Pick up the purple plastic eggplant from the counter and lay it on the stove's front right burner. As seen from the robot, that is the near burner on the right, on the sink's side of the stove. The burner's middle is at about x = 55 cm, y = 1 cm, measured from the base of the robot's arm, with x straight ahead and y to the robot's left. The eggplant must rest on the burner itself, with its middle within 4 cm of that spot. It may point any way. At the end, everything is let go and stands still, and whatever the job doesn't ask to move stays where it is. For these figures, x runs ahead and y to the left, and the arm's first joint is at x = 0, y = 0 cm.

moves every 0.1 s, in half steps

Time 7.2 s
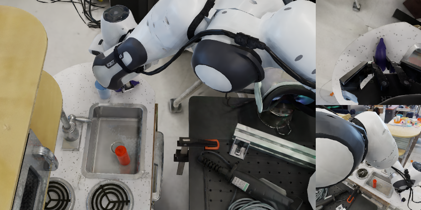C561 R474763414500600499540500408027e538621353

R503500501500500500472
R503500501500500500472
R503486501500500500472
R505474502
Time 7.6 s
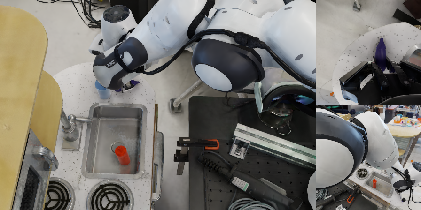C561 R474763414500600500540500408027e538620354

R510446502
R513420500
R520388482
R529368464
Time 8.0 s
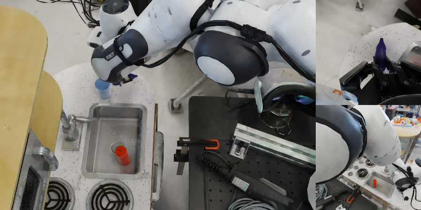C561 R473755416498600501540502408027e539615353

R530376412497512495490
R528390365496524493490
R524424324496536493490
R522452307499544494490
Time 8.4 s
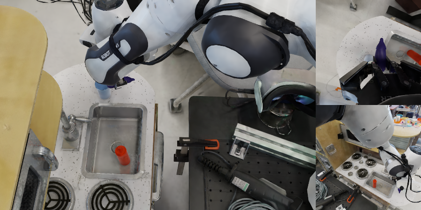C561 R471742401498600499531500405027e539600345

R523472309500550496490
R525480317500554496490
R526480328501554497490
R522478334501556497490
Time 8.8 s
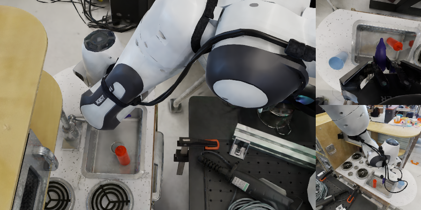C561 R469742375499600499511499401027e536593332

R520476338501556497490
R518474338501556497490
R514478340502556499490
R513482341504556498490
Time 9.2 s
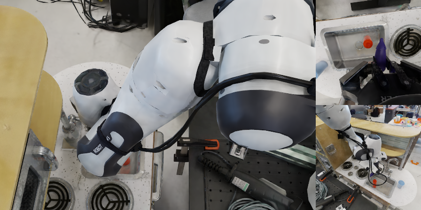C561 R467742346499600499483498401027e535590315

R513494355504544498490
R513506368504534498490
R514524399502522499490
R513540427502516499490
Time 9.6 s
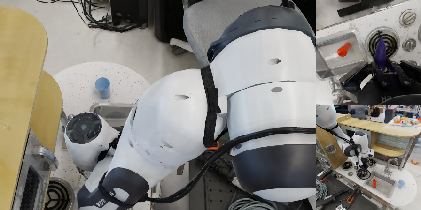C561 R466744323500600499470499404027e535590302

R512552459502512499490
R509558479502510499490
R502554492503508501490
R499548498501508502490
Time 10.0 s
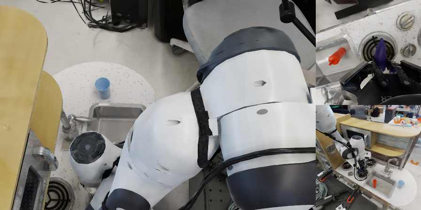C561 R468751319501600500469500405027e532595299

R498540501501508502490
R496532502500508500490
R497526504500508500490
R496520505498508501490
